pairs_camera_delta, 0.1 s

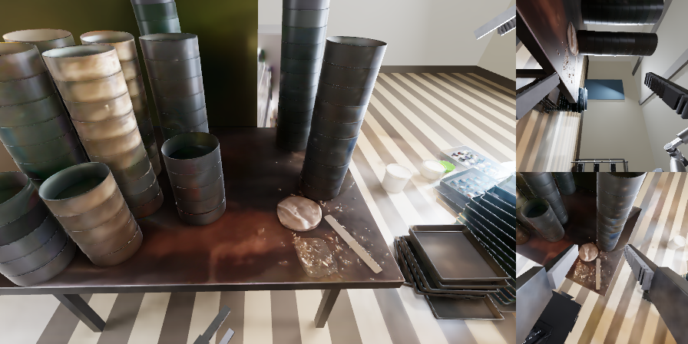R 340 -205 346, -30 19 94, 90 -27 34, 51. L -57 273 434, 55 -53 65, 0 -78 -63, 92. Base. Head -4 39. Camera 633, 1 -78 -63

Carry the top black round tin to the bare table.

R: position x=+0 y=+0 z=+0 rotation rx=+0.0 ry=+0.0 rz=+0.0 grip=-1 | L: position x=+0 y=+0 z=+0 rotation rx=-0.1 ry=+0.0 rz=-0.1 | base forward=+9 left=+3 turn_left=+0.0 | head pan=+0.1 tilt=-0.2
